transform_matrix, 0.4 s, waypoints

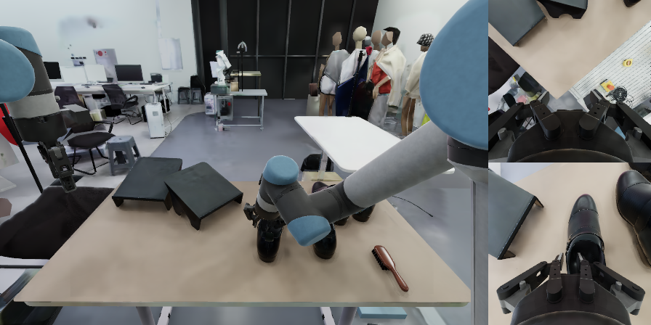R 454 -54 76, 40 10 -91, -24 -95 -21, 30. L 332 410 311, -1 0 -100, -67 -75 1, 85. Camera -120 2 583, 90 0 -45, 0 -100 0
right matrix: 0.885 -0.237 0.402 0.454 -0.299 -0.949 0.097 -0.054 0.358 -0.206 -0.911 0.076; gripper: 0.030
left matrix: 0.746 -0.666 -0.012 0.332 -0.666 -0.746 -0.004 0.410 -0.006 0.011 -1.000 0.311; gripper: 0.085

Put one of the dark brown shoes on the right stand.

right matrix: 0.886 -0.231 0.401 0.455 -0.285 -0.955 0.078 -0.052 0.365 -0.183 -0.913 0.063
left matrix: 0.746 -0.666 -0.012 0.331 -0.666 -0.746 -0.004 0.410 -0.006 0.011 -1.000 0.311
